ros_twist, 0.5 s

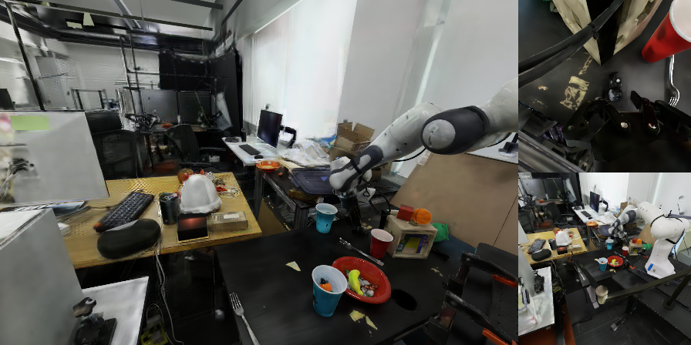R 551 -285 24, -43 -6 -90, -16 99 1, 58. Camera 247 601 602, 70 -61 -36, -65 -76 4

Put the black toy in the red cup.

twist: {linear: {x: -0.002, y: -0.001, z: -0.003}, angular: {x: 0.01, y: -0.01, z: 0.00}}
gripper: {position: 0.058}
